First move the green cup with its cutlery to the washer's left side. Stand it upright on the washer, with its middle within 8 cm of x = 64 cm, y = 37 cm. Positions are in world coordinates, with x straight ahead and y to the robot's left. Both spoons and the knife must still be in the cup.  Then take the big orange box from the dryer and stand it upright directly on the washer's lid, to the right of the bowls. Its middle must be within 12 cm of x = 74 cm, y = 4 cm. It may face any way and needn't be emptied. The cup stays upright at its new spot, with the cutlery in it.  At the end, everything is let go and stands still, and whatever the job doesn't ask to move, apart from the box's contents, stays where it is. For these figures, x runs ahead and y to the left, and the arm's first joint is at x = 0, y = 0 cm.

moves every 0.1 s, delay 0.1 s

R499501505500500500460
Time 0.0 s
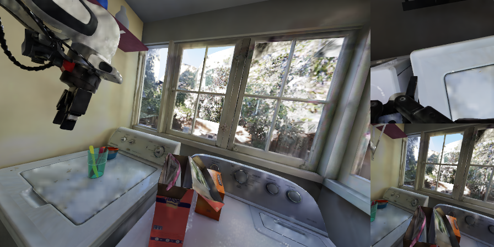C505 R418531318491597477416505554088e363454232

R498503509501500500460
R495507524502500499460
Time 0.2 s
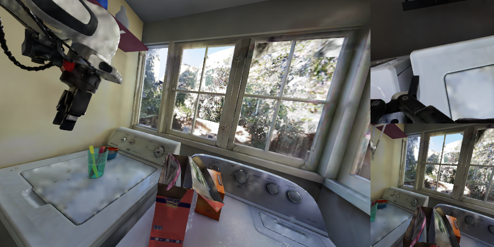C505 R418531318491597477416505553080e363454232

R492511536504500499461
R487516554505501498471
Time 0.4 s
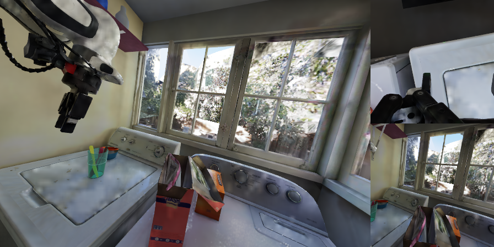C505 R418532321492597479415505553060e363454233

R484519567506501498481
R482521577507502498491
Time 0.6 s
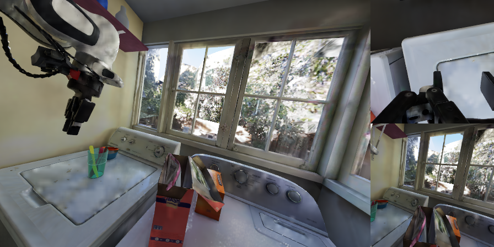C505 R416535328494598482415505553040e364454236

R482522583507502498500
R483522585507502498500
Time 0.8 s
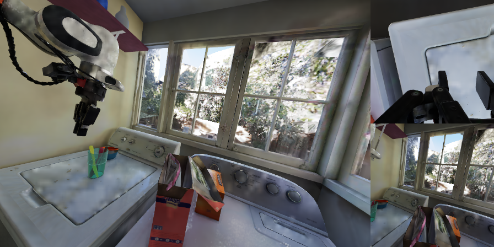C505 R413538339496599486415504553035e366454241

R484522586507502499500
R485521584507502499500
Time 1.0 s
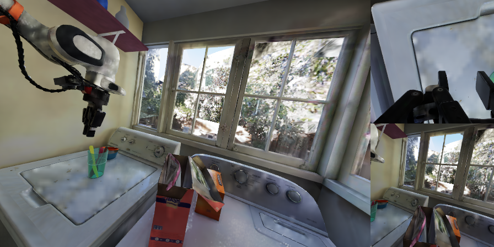C505 R410542351498599490415504553035e368455248

R485521583507502499500
R487518574506502499500
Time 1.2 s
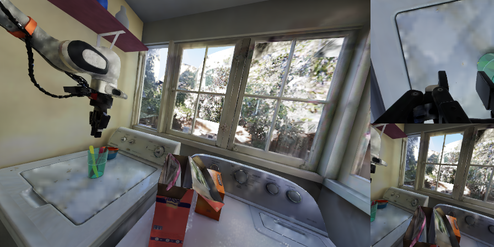C505 R408546362499600494415503553035e370457255

R489515565505502499500
R494509549503502499500
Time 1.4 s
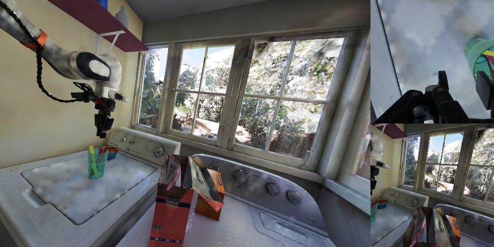C505 R405549373499600497415501553035e372459262

R498505536502502499500
R501501522
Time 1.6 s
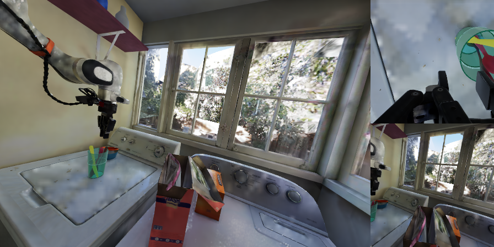C505 R403551379499600499416500554035e373461266

R503498513
R503497508
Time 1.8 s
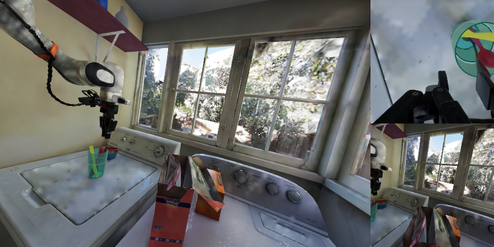C505 R403552382499600499416499554035e374462268

R502497506
R502497505
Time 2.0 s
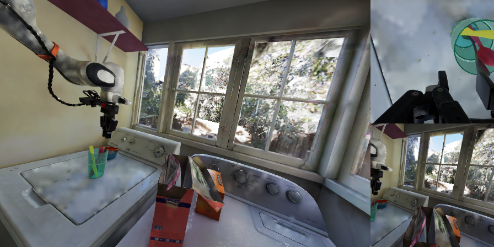C505 R403552383499600500416499554035e374462269

R502498504
R501500502
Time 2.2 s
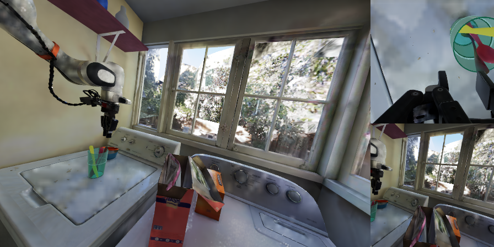C505 R404551383499600500416499555035e374462269

hold
hold
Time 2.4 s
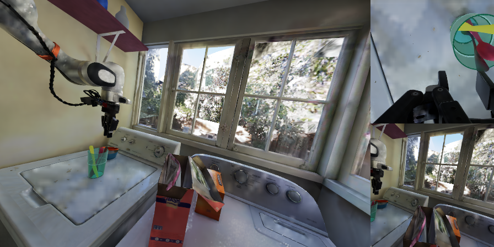C505 R404551384500600500416500555035e374462270

hold
R500499498
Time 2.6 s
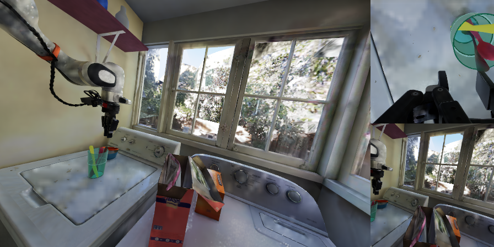C505 R404551384500600500416500555035e374463270

R500499498
R500499498
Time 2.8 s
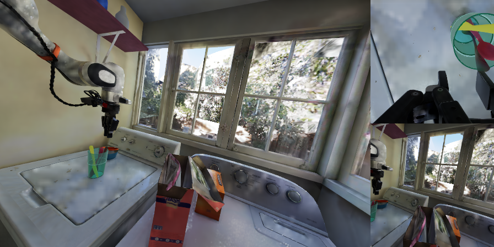C505 R404551384500600500416500555035e374463270

R500499498
hold
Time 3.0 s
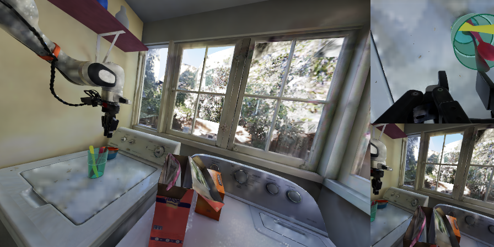C505 R404551384500600500416500555035e374463270

hold
hold
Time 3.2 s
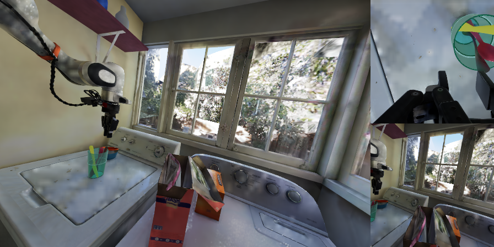C505 R404551384500600499416501555035e374463270

R499504498
R498509498501500501500
R494522495502500502500
R491535493503500503500
R489546494504500504500
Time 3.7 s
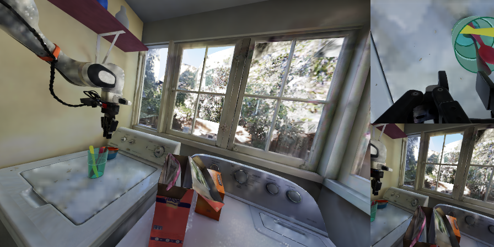C505 R404554383500600499416501555035e374463270

R488551494504500505500
R489551496504500505500
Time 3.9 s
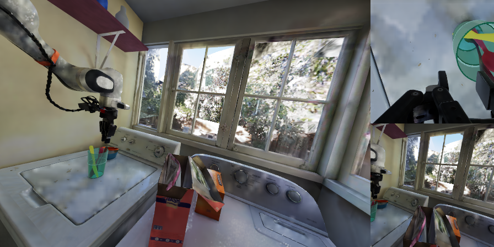C505 R403560382500600499416500555035e374463270

R492548497504500504500
R494542499504499503500
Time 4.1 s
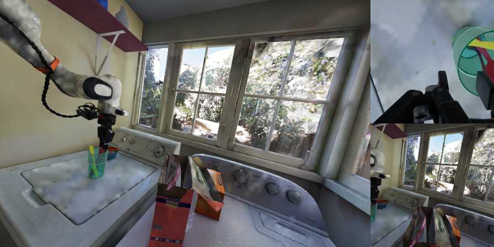C505 R402568381498600499417499555035e375464272

R495536500504499503500
R496527501504499503500
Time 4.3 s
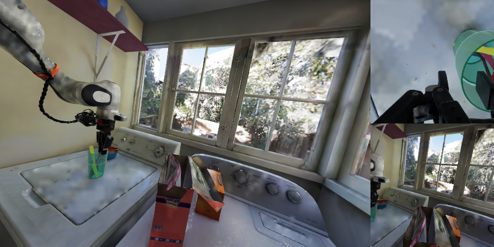C505 R401574381498600499417499555035e375464273

R497519501504499503500
R497512501504499502500
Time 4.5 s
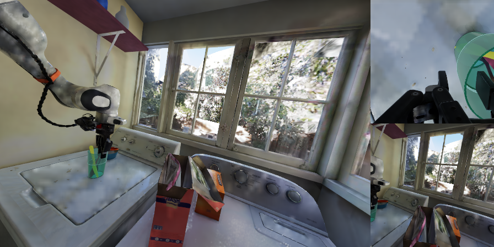C505 R401578381498600500417498555035e376465275

R497507501504500502500
R497504500503500502465
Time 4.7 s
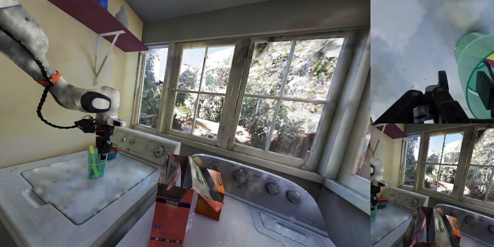C505 R401580381498600500417498555035e376466275

R497503500503500502465
R497503500503500502468
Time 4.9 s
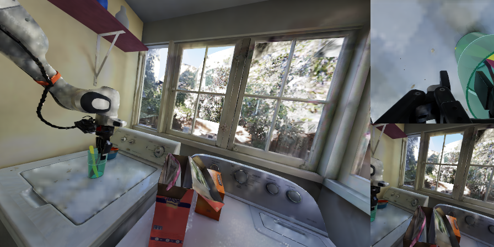C505 R401580381498600500417498555027e376466275

R497503500503500502478
R497503500503500502488
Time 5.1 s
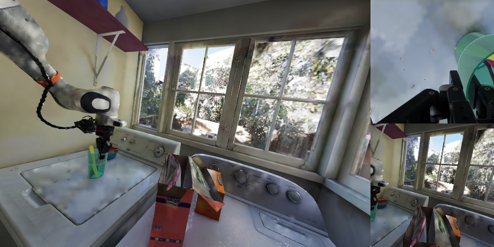C505 R401580381498600500417498555008e376466275

R498503499503499502500
R499503497
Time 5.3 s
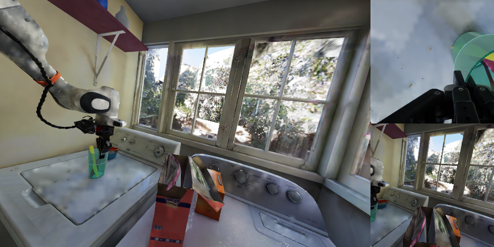C505 R400580382497600501417497555004e376466275

R499503497
R499498496
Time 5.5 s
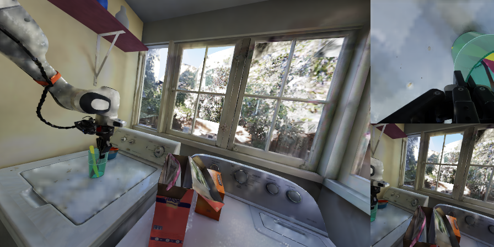C505 R401580382497600502416496555004e376465275

R499494497
R499484497
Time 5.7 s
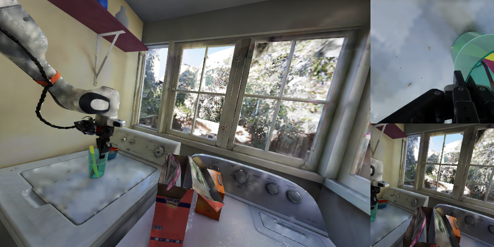C505 R401580382497600503416496555004e376465275

R499473497
R499469497
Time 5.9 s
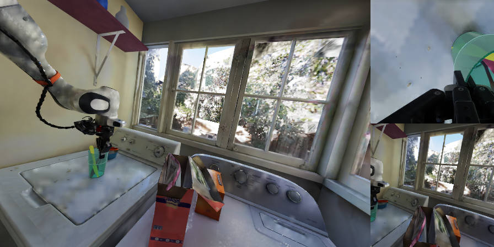C505 R400580382496600503416495555004e376465274

R499468496
R499475495
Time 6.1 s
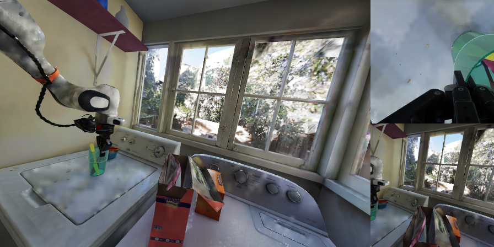C505 R401577382497600504416495555004e375464273

R499482496
R499487497
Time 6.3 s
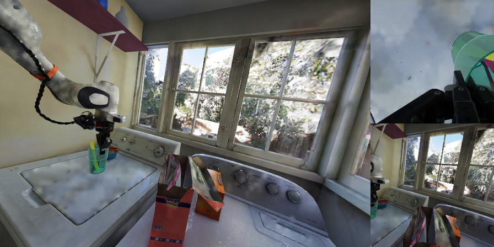C505 R400574382497600504416495555004e375464272

R499490497
R499490497
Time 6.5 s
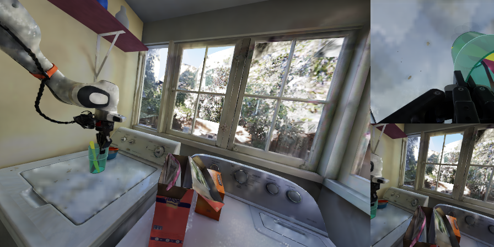C505 R400574382497600504416495555004e375463271

R499490497
R500490498
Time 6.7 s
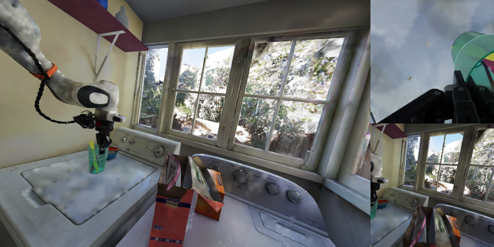C505 R400573382497600504416495555004e375463271

R501492500
R501495500
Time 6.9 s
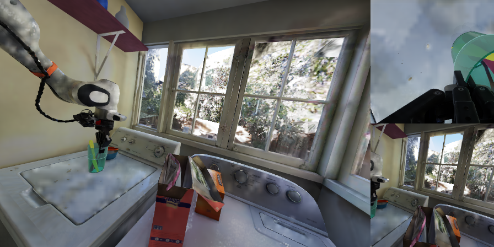C505 R400572381496600503416495554004e375463271

hold
hold
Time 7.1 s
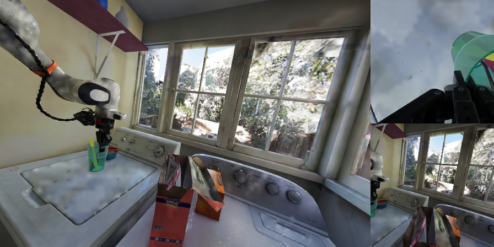C505 R400571381496600503416495554004e375463271

R500502501
R500502501
R500502501
R500502501
R500502501
R500502501
R500502501
R500502501
R500502501
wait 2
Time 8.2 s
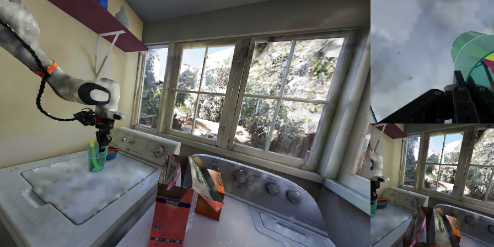C505 R400571381496600503416495554004e375463271

hold
hold
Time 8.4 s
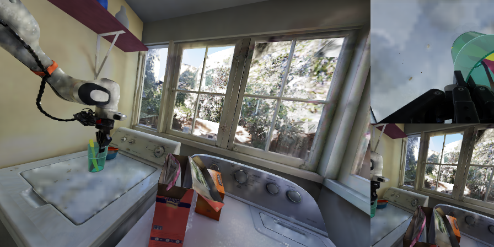C505 R400571381496600503416495554004e375463271

R496500504
R492500506
R481499514500501499496
R471499520
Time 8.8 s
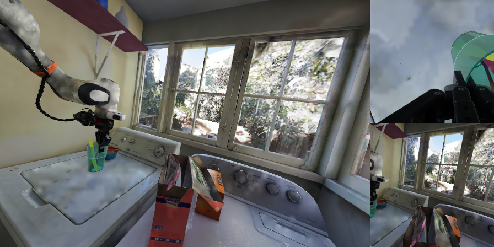C505 R399571382496600503416495554004e374463271

R457500529499501497496
R447500534498501496496
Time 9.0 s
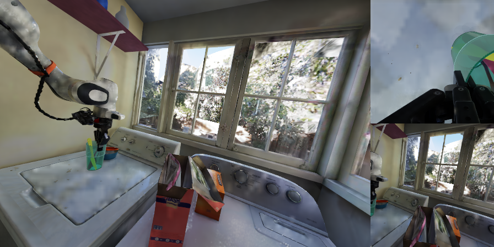C505 R394571384495600504416494554004e374464272

R443501538497501495496
R443501540497502494496
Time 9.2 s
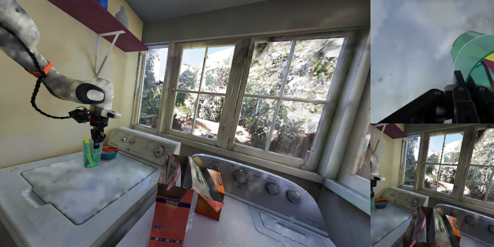C505 R385571389495600503416494553004e372465275

R445501541497502494496
R447501541497502494496
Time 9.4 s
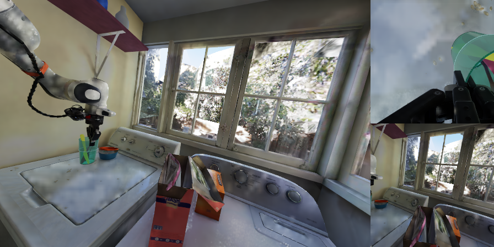C505 R375571395496600502415496553004e371467279

R454503538497502494496
R460504535498502493496
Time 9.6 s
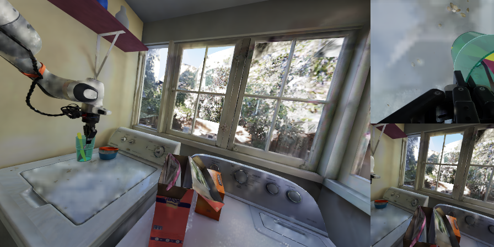C505 R365571400497600501415497553004e369470284

R471511529498502494496
R479516524499502495496
